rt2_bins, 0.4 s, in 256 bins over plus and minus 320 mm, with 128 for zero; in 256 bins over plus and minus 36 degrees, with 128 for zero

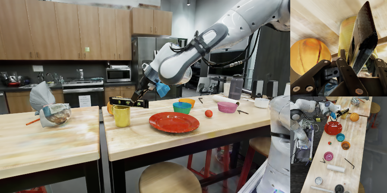R 557 287 123, 51 32 -79, -55 83 -2, 36. Camera -40 654 330, 78 -58 -24, -60 -80 -1

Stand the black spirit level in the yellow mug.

0 128 128 128 129 128 129 255
